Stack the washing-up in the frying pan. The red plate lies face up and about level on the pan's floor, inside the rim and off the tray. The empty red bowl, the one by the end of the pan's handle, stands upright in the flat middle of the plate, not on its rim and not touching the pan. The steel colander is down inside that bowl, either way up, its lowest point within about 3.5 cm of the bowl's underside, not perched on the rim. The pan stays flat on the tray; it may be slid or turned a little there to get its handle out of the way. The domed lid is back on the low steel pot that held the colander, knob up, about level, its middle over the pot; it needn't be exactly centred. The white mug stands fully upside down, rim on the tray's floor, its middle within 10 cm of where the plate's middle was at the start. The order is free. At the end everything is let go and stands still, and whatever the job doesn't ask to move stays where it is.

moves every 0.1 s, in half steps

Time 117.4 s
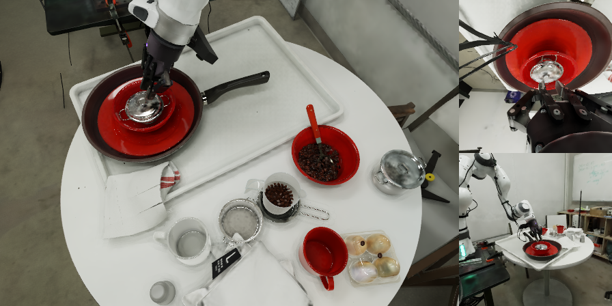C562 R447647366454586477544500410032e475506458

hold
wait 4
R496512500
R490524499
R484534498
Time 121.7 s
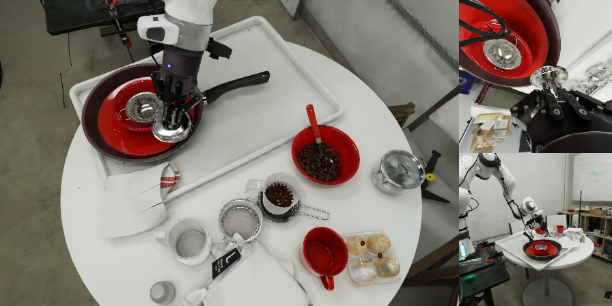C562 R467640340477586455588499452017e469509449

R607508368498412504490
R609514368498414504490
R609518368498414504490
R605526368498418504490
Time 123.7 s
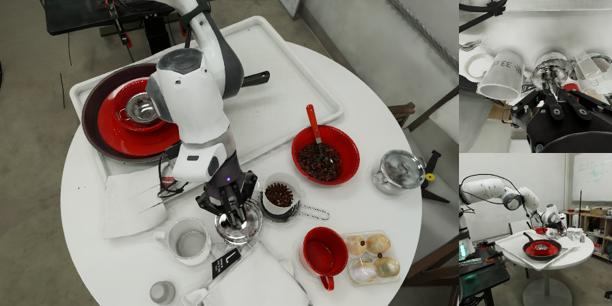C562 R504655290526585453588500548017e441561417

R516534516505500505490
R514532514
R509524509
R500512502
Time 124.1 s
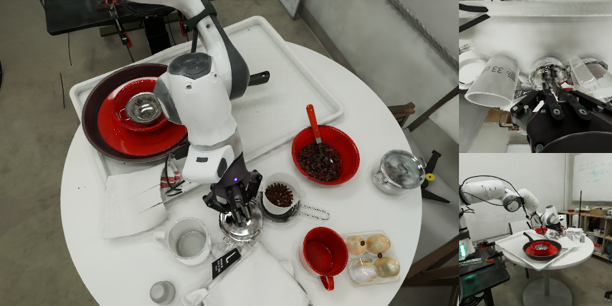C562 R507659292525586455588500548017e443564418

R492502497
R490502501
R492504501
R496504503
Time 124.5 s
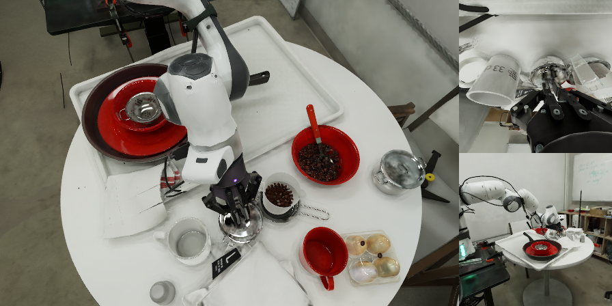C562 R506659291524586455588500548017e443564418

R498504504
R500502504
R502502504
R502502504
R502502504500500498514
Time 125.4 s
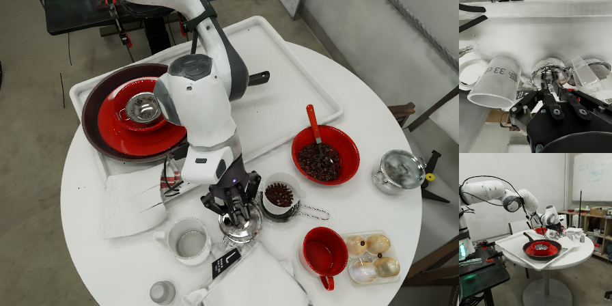C562 R505660291524586455588500548022e443564418

hold
hold
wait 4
R498484504500500500508
R495472505500500500508
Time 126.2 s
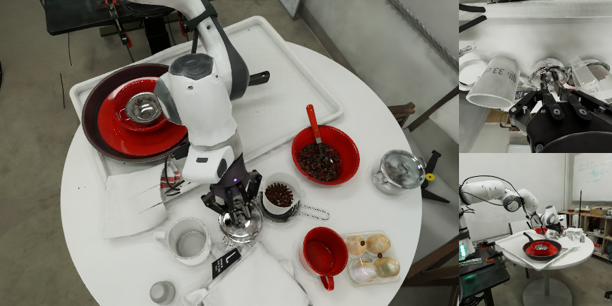C562 R506660292524586455588500548028e443563418

R492452503498502500505
R486432498496506498500
R476414485490516497500
R466404478488524497500
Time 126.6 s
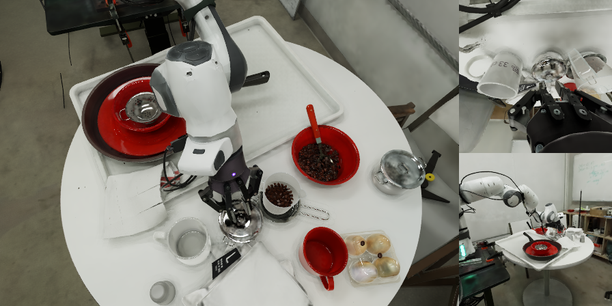C562 R504652291523584451590500543030e443556417

R455414468484530496500
R454426464482532496500
R448452460482530496500
R447476457485528494500
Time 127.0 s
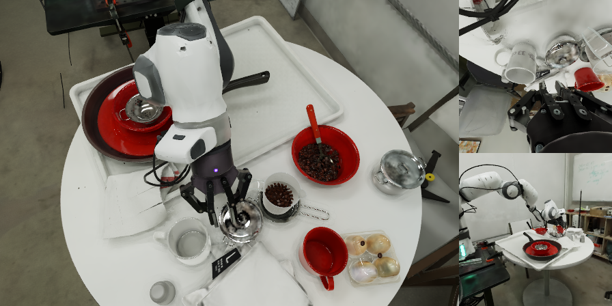C562 R497643285516580442596502529030e444549418

R447494453485528494500
R450502450485526494500
R477504461487516494500
R505504472491508495500
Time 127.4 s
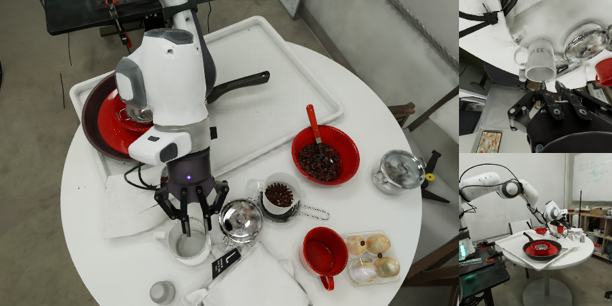C562 R484642280507576436599502513030e445549418

R526504481493500495500
R534502486495498495500
R534502486495496495500
R530502485495496495500
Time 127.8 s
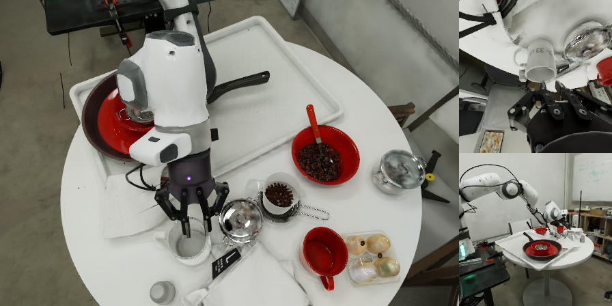C562 R484643279507576435599501512030e445551418

R526500485494496497500
R520492484494496497500
R512484481494498499500
R506480485
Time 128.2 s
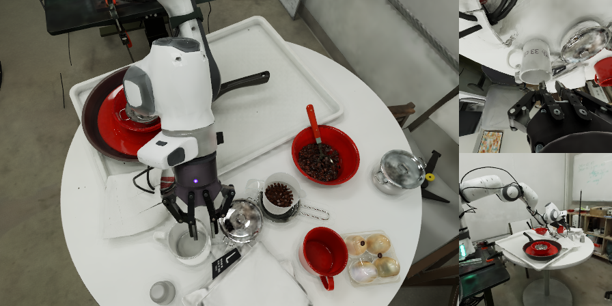C562 R487644278509575434599500513030e446554418

R501482490
R498490496
R496498502
R495504505
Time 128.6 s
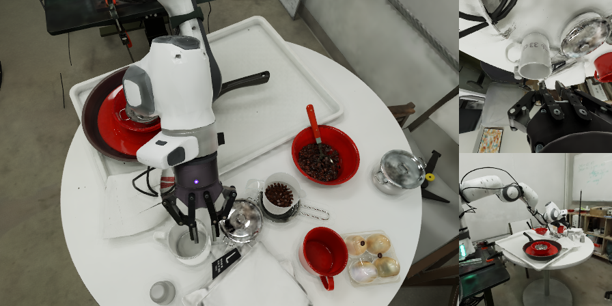C562 R488642277509574433599500513030e446555418

R495504505
R495504505
R495504505
R495504505
R497502506
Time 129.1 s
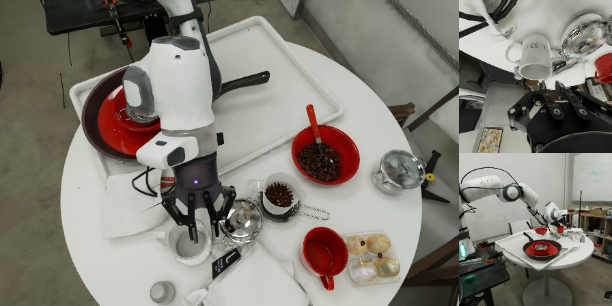C562 R488642277509574433599500513030e446555418

R497502506
R500500504
hold
hold
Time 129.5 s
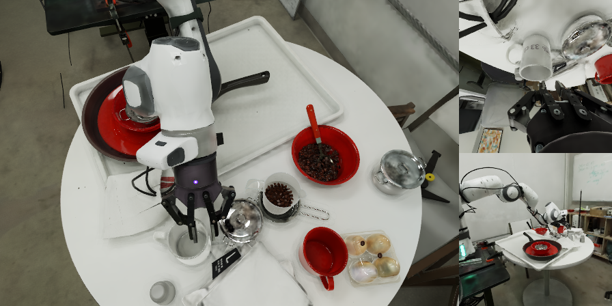C562 R487643277509574433599500513030e446555418

R500496502
R500496502
R502512498
R504528497502504500500
R507538495
R509546491498504498500
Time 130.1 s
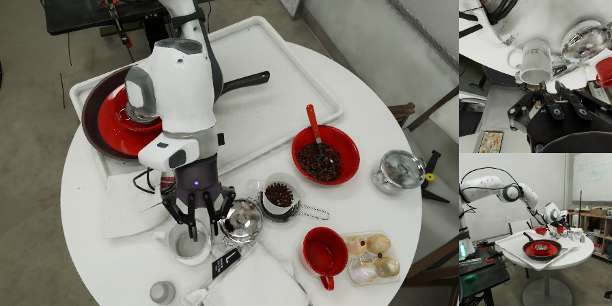C562 R487645278507576435599501512030e447556418

R508548487
R506548483494502497500
R504534482494502499500
R504520480494502499500
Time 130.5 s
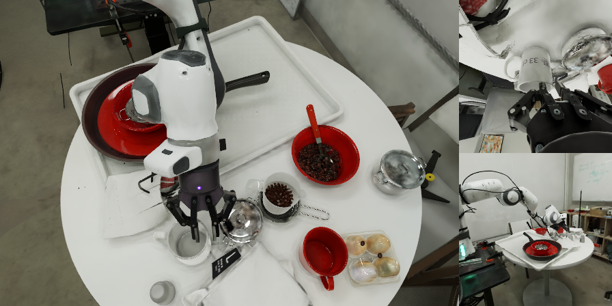C562 R487651279507576436599500511030e447561418

R504508480494502499500
R504502482494502497500
R504500484494500497500
R504502486494500497500
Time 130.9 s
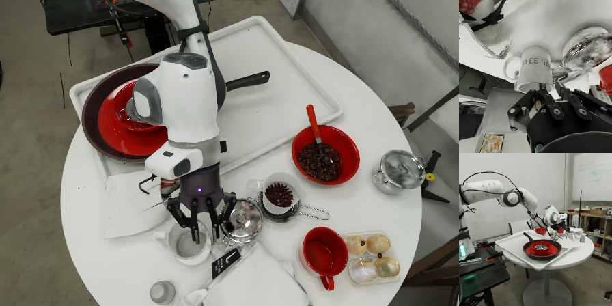C562 R488652278506576436599501511030e447563419

R504502486494500497470
R504494484494500497470
R504486484494500497474
R503486488496500498483
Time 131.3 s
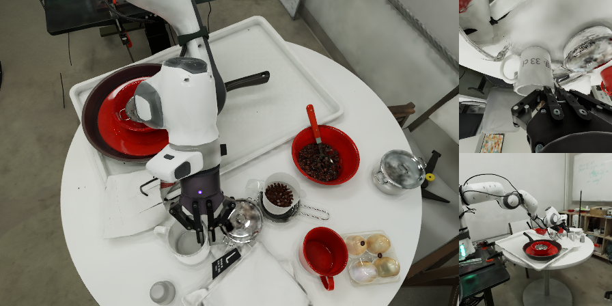C562 R488653277507575434599501511013e447567419

R503488492496500500487
R502490496498500500488
R500492498498500500488
R500492498
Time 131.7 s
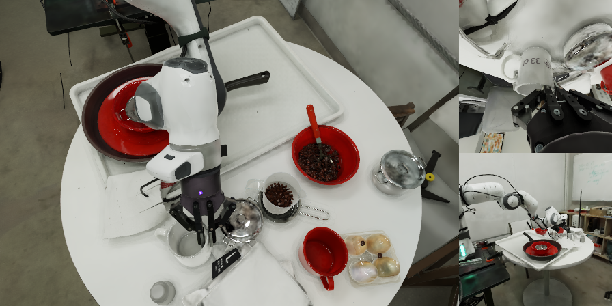C562 R488653277507575434599500511013e447568419

R500492498
R500492498
R500492498
R500494498
R500494498
R500472502
R499452506
R496428520506494503490
R491412537511490507490
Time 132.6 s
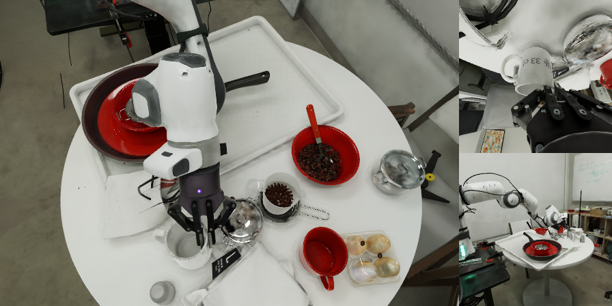C562 R488647275507573432599500511013e447563419

R488402565520480517490
R489398591527468523490
R498412631540454533490
R510428664548446540490
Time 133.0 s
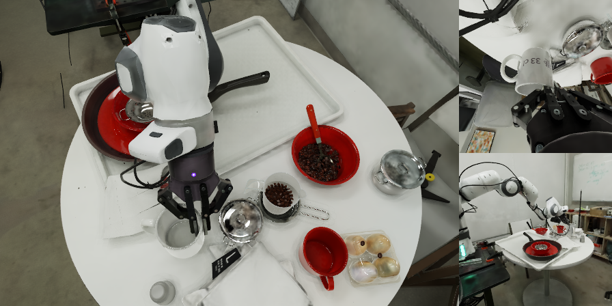C562 R486634281508580440597508522012e444544419

R527444695555436545490
R537456714557428549490
R540464722558424551490
R536466722556422551490
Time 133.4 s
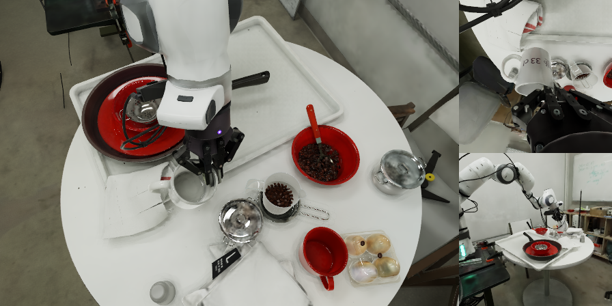C562 R491629301505592462585516549012e441526423

R528468717554424551490
R523468710552424551490
R519472706552424551490
R518476700552424551490
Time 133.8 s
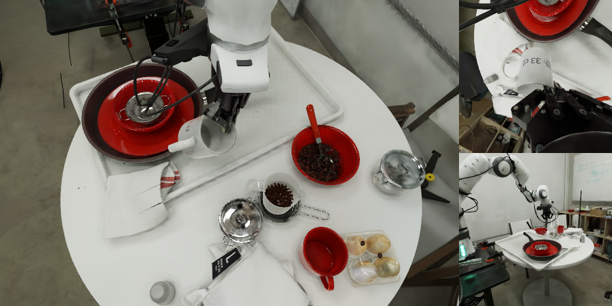C562 R498626328491599487559515579012e443515429

R518480698552424551490
R517484691550424550490
R514488687548424550490
R510490685548424550490
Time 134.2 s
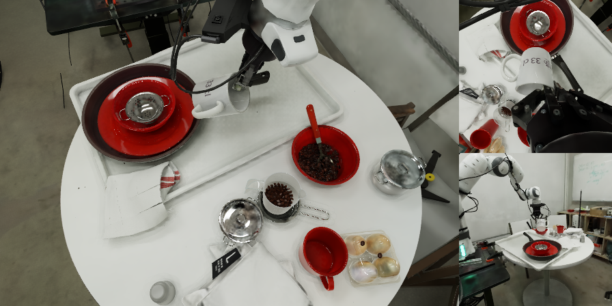C562 R504626359467594508522499598012e452513434

R506494682548424550490
R507496678550424550490
R507502674551424548490
R510506668551426548490
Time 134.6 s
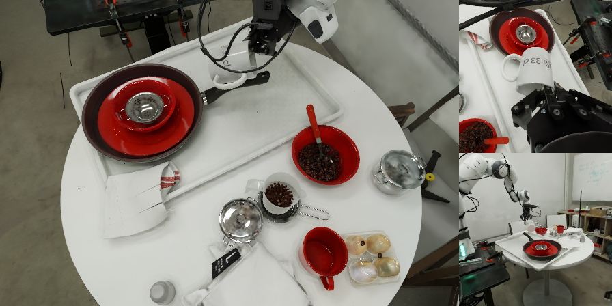C562 R507627383446583514493479597012e460514438

R509516658547430546490
R508522650545434544490
R506534638539440541490
R505542627538444539490
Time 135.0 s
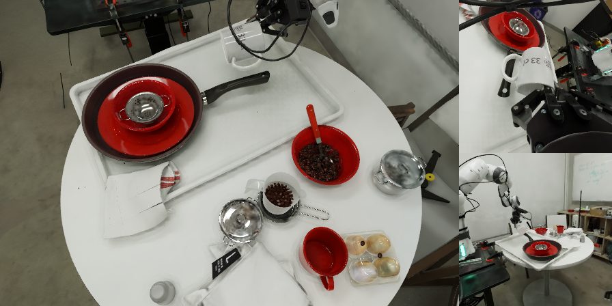C562 R510633410425565510470452582012e473520443

R504552615534450534490
R505558607530454532490
R504562585525462527490
R504562565521470523490
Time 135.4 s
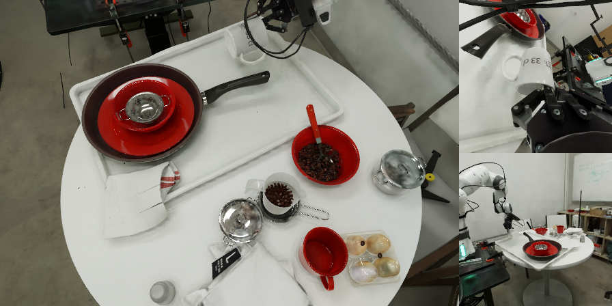C562 R512645427416554502462437568012e482530446

R504560535514480516490
R501560510509486511490
R499548494505492509490
R499540488503494506490
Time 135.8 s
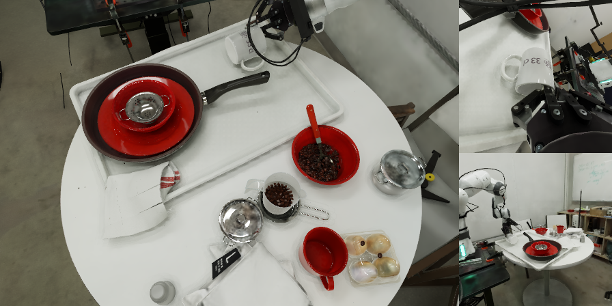C562 R511655431414550500461433564012e486538447

R503522490503494504490
R507506493503492504490
R509496495504492502490
R506494497504492502490
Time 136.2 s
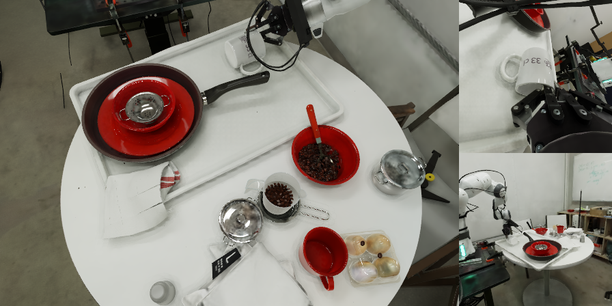C562 R511658430413550501462433564012e487541447

R504494497504492502516
R502496498503492504516
R502496498502492504516
R500496500502494504507
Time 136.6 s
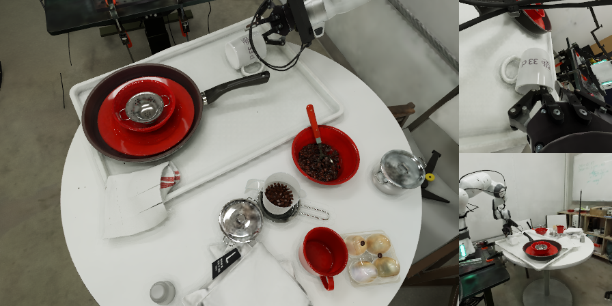C562 R512657430413549499461432562028e488542448

hold
hold
hold
hold
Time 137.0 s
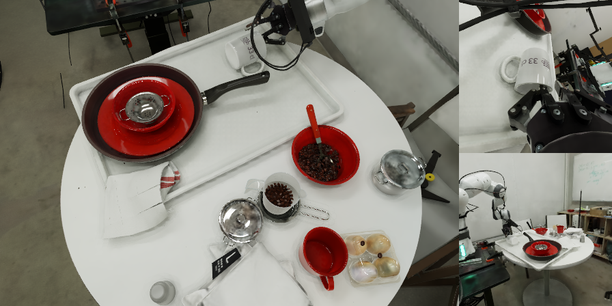C562 R512657430412548498461431561028e488542448

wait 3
R515494512
R532490522
R545470530500502498500
R554452539500502496500
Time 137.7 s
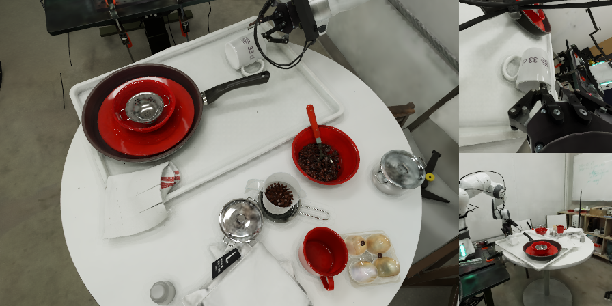C562 R515655431413548497460432561028e488542449

R541446525503512474515
R525444509504520452515
R504444484506530430529
R480438469506536414519
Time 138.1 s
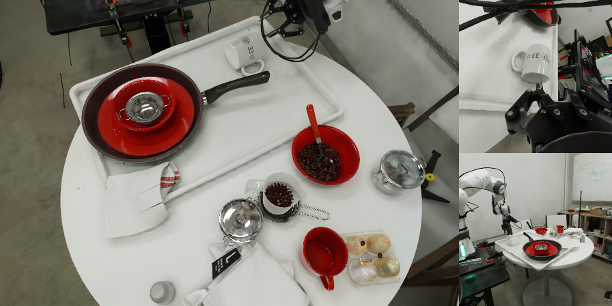C562 R524651429425566503450440562047e482532446

R458438467505540408534
R445440475505538408527
R433454486503536410528
R430470496502534414519
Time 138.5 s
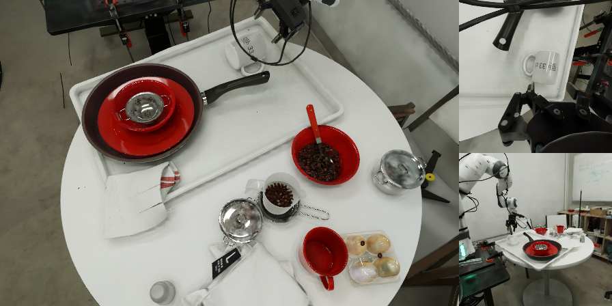C562 R522645419466592518439464571083e456510438

R426492499502532416510
R424510499502532418500
R422524497502532418500
R422534493504534418500
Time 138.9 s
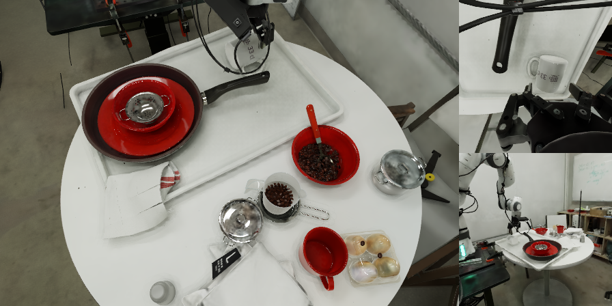C562 R512648414509597521439488579088e434502437

R445522501503526440500
R475510509503518462500
R506498517502510480500
R524488519499506490500
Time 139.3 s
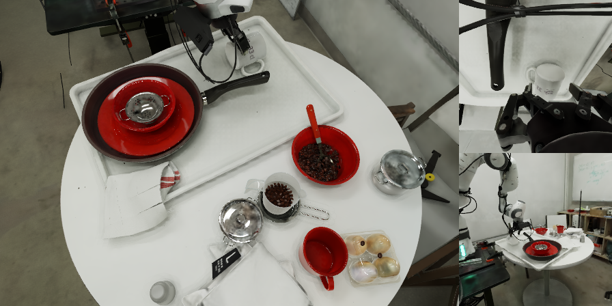C562 R504652413528593522444498583088e418506433

R524484517499504494500
R515486512498506496500
R501492508498506498500
R491496505
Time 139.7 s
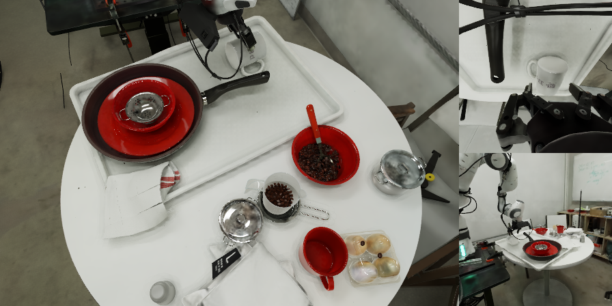C562 R509650415532592522446499584088e419506433

R486496500
R486498498
R489498495
R491500495
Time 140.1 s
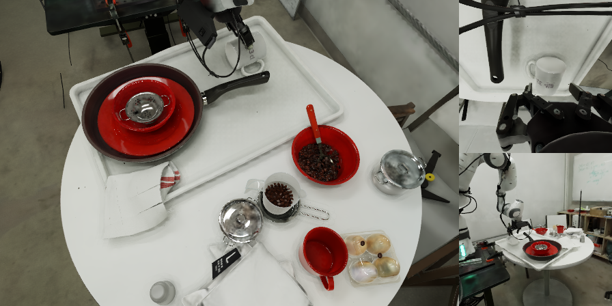C562 R507649415532593520446500584088e420505434

R494500497
hold
hold
hold
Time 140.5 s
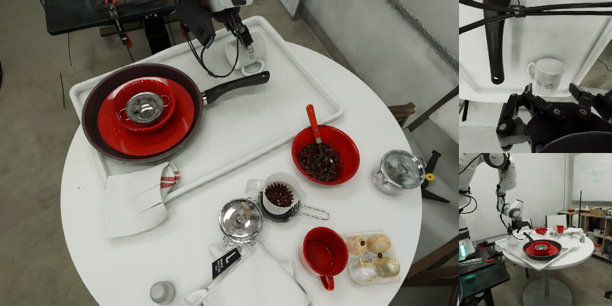C562 R506649415531593520446500584088e420504435

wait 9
R505518507500504500500
R508534515500510500500
R508554515500510500500
R510568513502510500500
R511570509502508500500
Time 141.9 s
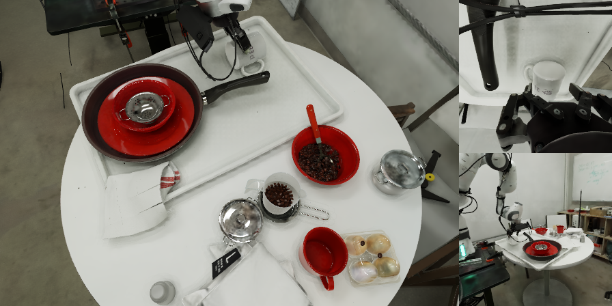C562 R506654417532593519448501585088e422506433

R512568501502506500500
R515562496
R515558492
R513542492
